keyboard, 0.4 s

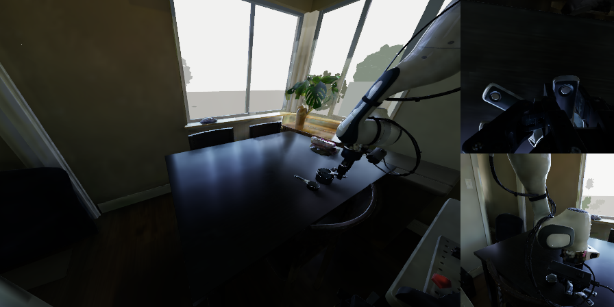R 585 431 578, 0 100 2, -83 1 -56, 27. Camera 504, 0 46 89, 100 0 0

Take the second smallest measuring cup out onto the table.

> a1 r18 x26
